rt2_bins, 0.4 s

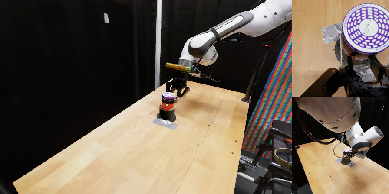R 665 61 87, 0 55 -84, 100 -2 -2, 36. Camera 350 671 473, 56 -68 -48, -77 -63 0

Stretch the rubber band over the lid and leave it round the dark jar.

0 128 128 130 183 128 128 220
